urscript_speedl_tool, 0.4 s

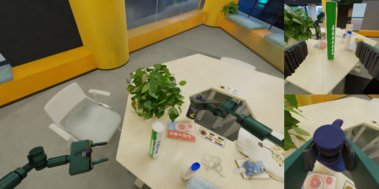R 401 736 641, 1 57 82, 100 -1 -1, 35. L -198 730 274, 96 10 26, 26 0 -97, 80. Base. Camera 1003, 0 73 69, 100 0 0

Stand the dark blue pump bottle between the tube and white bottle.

speedl(in_tool([0.004, -0.008, -0.014, 0.00, 0.02, -0.02]), a=5) # right
rq_move(255) # right
speedl(in_tool([0.000, 0.000, 0.000, 0.00, 0.00, 0.00]), a=5) # left
rq_move(2) # left
set_base([0.000, 0.000, 0.000])
